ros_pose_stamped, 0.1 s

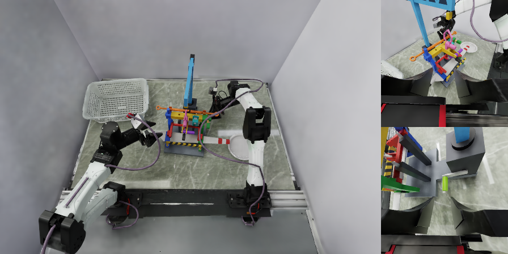R 442 -132 74, -8 87 -49, 93 -11 -36, 45. L 256 129 239, 57 -82 -11, -82 -57 1, 61. Camera -150 -2 952, 50 -2 -86, 0 -100 2
right_pose: {position: {x: 0.4418, y: -0.1318, z: 0.0742}, orientation: {x: -0.701, y: -0.501, z: -0.255, w: 0.439}}
right_gripper: {position: 0.0452}
left_pose: {position: {x: 0.2559, y: 0.1288, z: 0.2385}, orientation: {x: 0.661, y: -0.343, z: 0.591, w: 0.311}}
left_gripper: {position: 0.0609}

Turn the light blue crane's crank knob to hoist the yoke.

right_pose: {position: {x: 0.4356, y: -0.1517, z: 0.0809}, orientation: {x: -0.702, y: -0.499, z: -0.244, w: 0.446}}
right_gripper: {position: 0.0459}
left_pose: {position: {x: 0.2560, y: 0.1289, z: 0.2386}, orientation: {x: 0.661, y: -0.343, z: 0.591, w: 0.311}}
left_gripper: {position: 0.0599}
